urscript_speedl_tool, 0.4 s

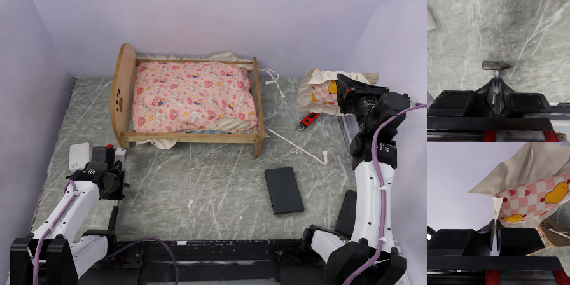R 358 572 549, 5 9 99, 3 100 -9, 5. L -288 922 354, -1 93 37, 100 2 -2, 13. Camera 969, 2 86 52, 100 -3 0

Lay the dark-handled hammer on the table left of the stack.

speedl(in_tool([0.000, 0.000, 0.000, 0.00, 0.00, 0.00]), a=5) # right
rq_move(255) # right
speedl(in_tool([-0.007, 0.033, 0.008, 0.01, 0.01, -0.02]), a=5) # left
rq_move(255) # left
